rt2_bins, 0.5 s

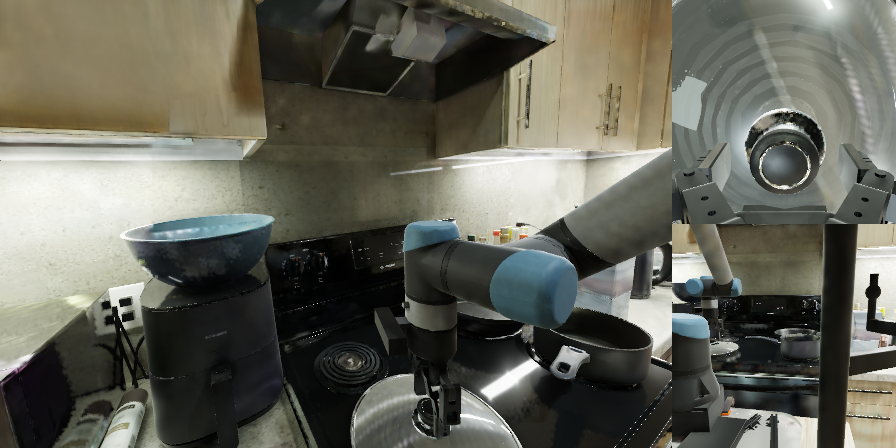R 476 93 57, 0 0 -100, 85 -53 0, 70. Camera 256 411 417, 81 -57 -14, -58 -81 -6

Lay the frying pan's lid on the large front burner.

0 128 128 188 128 128 128 1
